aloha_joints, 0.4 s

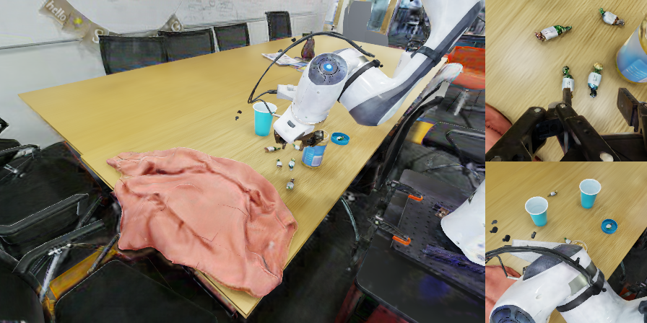R joints -27 14 45 -138 -68 136 -52, 506 73 112, 30 -44 -84, -84 -54 -2, 51. Camera 252 697 533, 46 -65 -60, -79 -61 5
[-0.478, 0.253, 0.780, -2.400, -1.190, 2.367, -0.906, 0.58]

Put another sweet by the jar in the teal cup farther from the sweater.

[-0.396, 0.258, 0.786, -2.440, -1.221, 2.286, -0.774, 0.61]
